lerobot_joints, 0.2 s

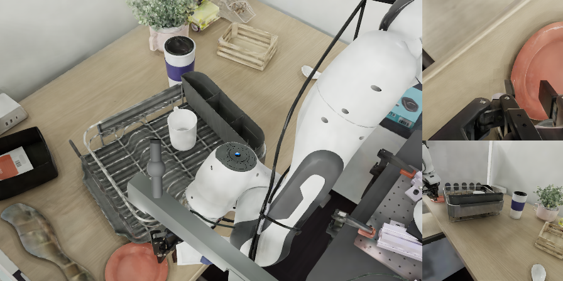R joints 47 32 3 -124 20 179 64, 434 487 45, 22 32 -92, 53 75 39, 33. Camera 102 780 988, 38 -50 -78, -78 -63 2
{"j1.pos": 47.4, "j2.pos": 32.0, "j3.pos": 3.1, "j4.pos": -123.8, "j5.pos": 20.1, "j6.pos": 179.1, "j7.pos": 63.7, "grip.pos": 37}

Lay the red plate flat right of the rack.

{"j1.pos": 47.2, "j2.pos": 32.9, "j3.pos": 3.0, "j4.pos": -122.8, "j5.pos": 19.6, "j6.pos": 179.6, "j7.pos": 64.4, "grip.pos": 37}
